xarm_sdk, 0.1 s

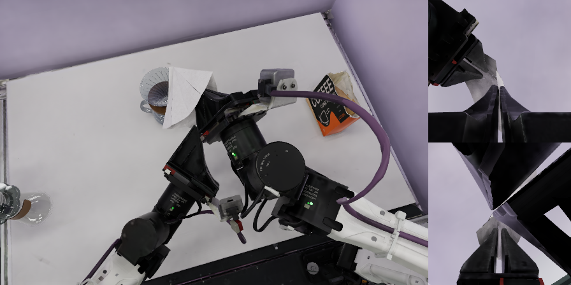R 362 -38 378, 98 19 8, -20 83 52, 5. L 312 -17 322, 61 -73 30, 32 -12 -94, 1. Camera 138 -3 781, 31 -8 -95, -25 -97 0
right.set_servo_cartesian([362.1, -38.3, 378.2, 81.8, 58.3, 93.8])
right.set_gripper_position(44)
left.set_servo_cartesian([312.1, -16.7, 321.5, -72.3, 9.5, -137.2])
left.set_gripper_position(5)

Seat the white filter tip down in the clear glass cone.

right.set_servo_cartesian([363.0, -38.2, 379.8, 80.8, 58.3, 93.1])
right.set_gripper_position(39)
left.set_gripper_position(0)
